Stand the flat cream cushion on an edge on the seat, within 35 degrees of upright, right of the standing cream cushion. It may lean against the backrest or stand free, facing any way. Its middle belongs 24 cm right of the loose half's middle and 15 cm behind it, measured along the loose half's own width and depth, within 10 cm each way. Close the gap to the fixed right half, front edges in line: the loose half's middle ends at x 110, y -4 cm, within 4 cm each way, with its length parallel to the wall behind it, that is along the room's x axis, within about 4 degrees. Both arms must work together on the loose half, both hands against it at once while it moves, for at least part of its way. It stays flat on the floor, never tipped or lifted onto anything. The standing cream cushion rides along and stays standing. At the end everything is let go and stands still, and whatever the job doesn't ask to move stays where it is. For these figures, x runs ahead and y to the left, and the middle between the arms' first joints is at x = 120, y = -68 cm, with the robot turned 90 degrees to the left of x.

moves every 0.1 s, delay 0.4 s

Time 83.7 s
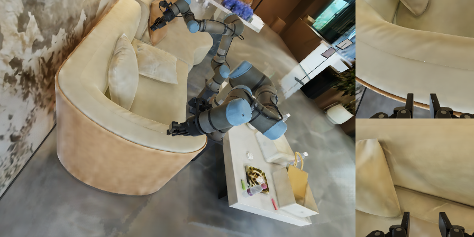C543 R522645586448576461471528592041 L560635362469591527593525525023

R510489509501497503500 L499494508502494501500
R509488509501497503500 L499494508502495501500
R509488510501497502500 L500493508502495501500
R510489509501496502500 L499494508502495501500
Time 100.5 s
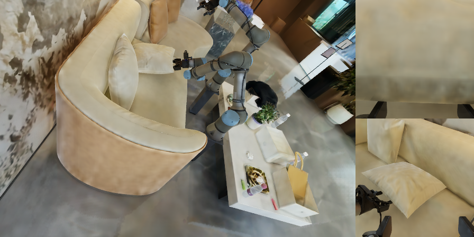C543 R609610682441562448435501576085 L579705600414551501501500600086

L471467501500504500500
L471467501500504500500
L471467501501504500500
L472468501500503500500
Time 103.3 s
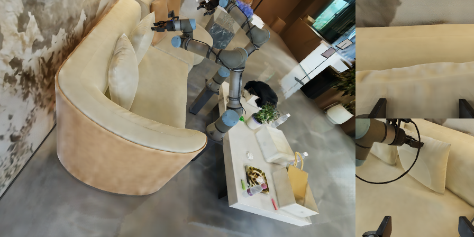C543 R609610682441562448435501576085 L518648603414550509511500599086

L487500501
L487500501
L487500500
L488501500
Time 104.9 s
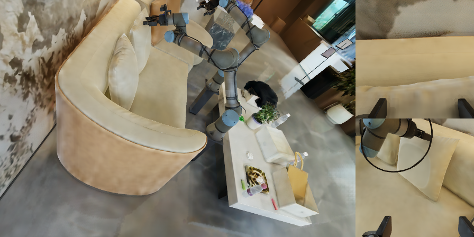C543 R609610682441562448435501576085 L503646604414550509511500599086

L496502500
L496501500
L496501501
L496501501
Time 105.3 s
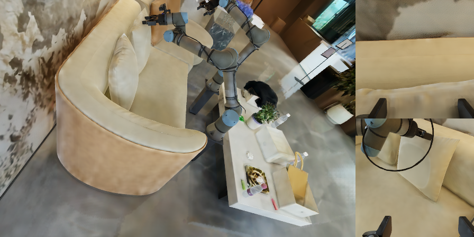C543 R609610682441562448435501576085 L502646604414550509511500599086

L497501501
L497501500
L497501500
L497501500
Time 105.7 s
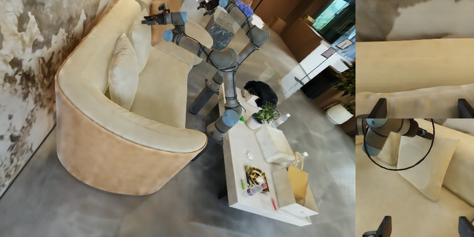C543 R609610682441562448435501576085 L501646604414550509511500599086

L498501500
L497501500
L497501500
L496501501
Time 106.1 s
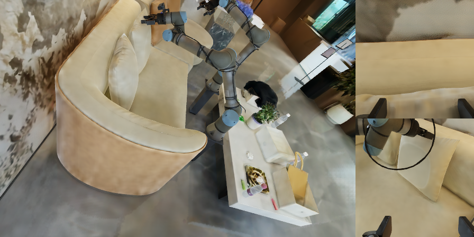C543 R609610682441562448435501576085 L500646604414550509511500599086

L497501501
L498502500
hold
hold
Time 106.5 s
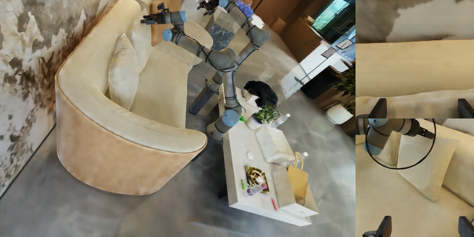C543 R609610682441562448435501576085 L499646604414550509511500599086

hold
hold
L503498499
L507496498
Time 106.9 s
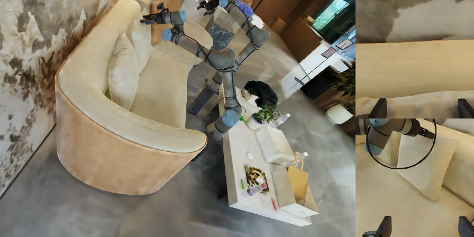C543 R609610682441562448435501576085 L498646604414550509511500599086

L515489495500501498500
L521482494500501497500
L530476491500501495500
L534473490500501495500
L539471488500501495500
L538471488500501495500
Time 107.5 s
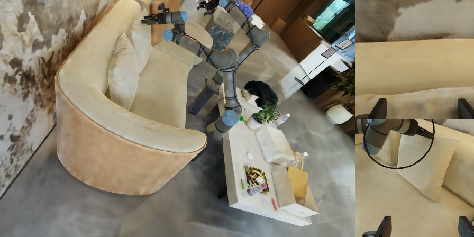C543 R609610682441562448435501576085 L502643602415552510512501599086

L539471488499501495500
L538470489499501494500
L539471489499501494500
L538472488500501494500
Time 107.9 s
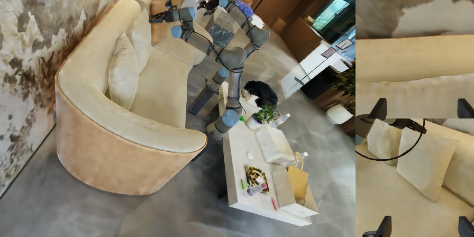C543 R609610682441562448435501576085 L515634598419558510512500599086

L533476490500501496500
L529478491500501496500
L520485495
L515489496
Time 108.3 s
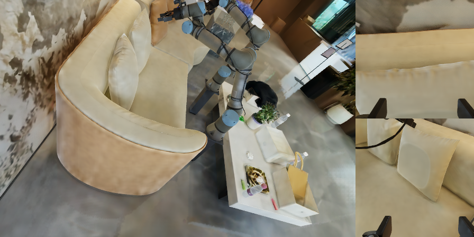C543 R609610682441562448435501576085 L529624594424564510514501599086

L507495499
L504497499
hold
hold
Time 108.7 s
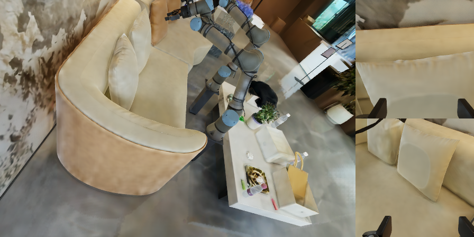C543 R609610682441562448435501576085 L537618591426567511515500599086

hold
hold
hold
hold
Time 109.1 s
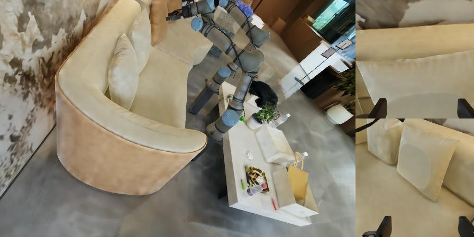C543 R609610682441562448435501576085 L537618591426567511515500599086

hold
hold
hold
hold
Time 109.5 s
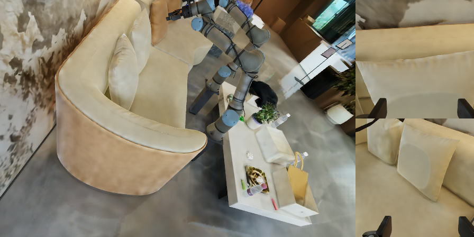C543 R609610682441562448435501576085 L538618591426567511515500599086

hold
hold
hold
hold
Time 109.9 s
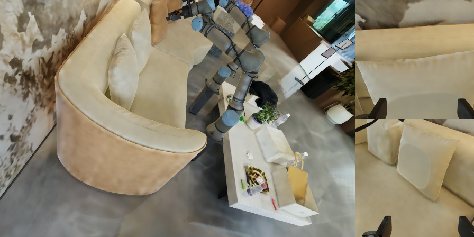C543 R609610682441562448435501576085 L538618591426567511515500599086

hold
hold
hold
hold
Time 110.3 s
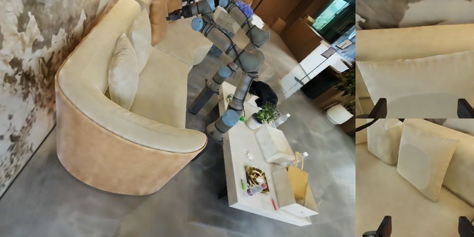C543 R609610682441562448435501576085 L538618591426567511515500599086

done
